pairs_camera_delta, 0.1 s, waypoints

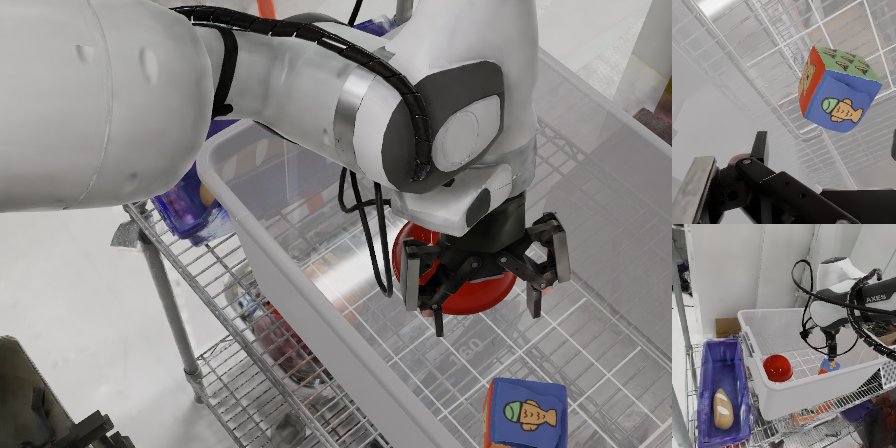R 141 92 789, 13 79 60, 98 -18 2, 88. Camera 907, 0 -55 -83

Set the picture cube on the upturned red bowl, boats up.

position x=+50 y=+33 z=+43 rotation rx=-2.1 ry=+5.7 rz=+10.4 grip=+1
